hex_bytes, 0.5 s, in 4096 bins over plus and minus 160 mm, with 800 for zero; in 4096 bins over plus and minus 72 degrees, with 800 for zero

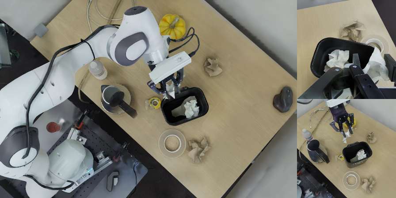R 89 1033 131, 37 69 -63, -85 -3 -53, 39. Camera 1354, 0 99 10, 100 0 0

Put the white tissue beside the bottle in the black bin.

96077E9DC7C18C2830FFA
